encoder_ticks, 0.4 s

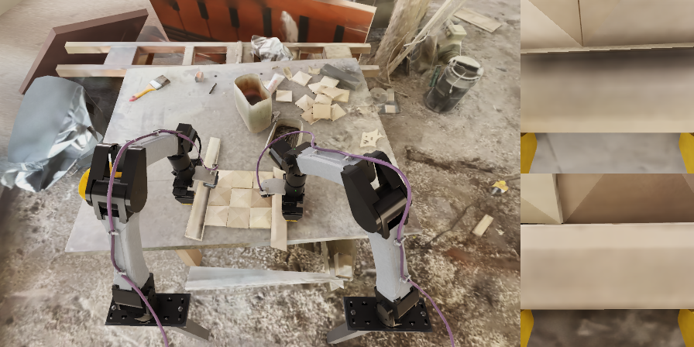R joints 35 123 86 -51 -3 -53, 325 -75 14, -1 6 -100, 100 -3 -1, 93. L joints -8 121 82 -51 3 86, 379 248 13, -1 -6 -100, -100 8 0, 92. Camera -121 -6 843, 56 3 -83, 2 -100 -2
2443,3451,3026,1463,2015,1440,93,1956,3426,2981,1467,2086,3031,92

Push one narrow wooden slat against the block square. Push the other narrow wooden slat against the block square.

2412,3329,3070,1359,2009,1405,93,1997,3340,3081,1342,2096,3073,93
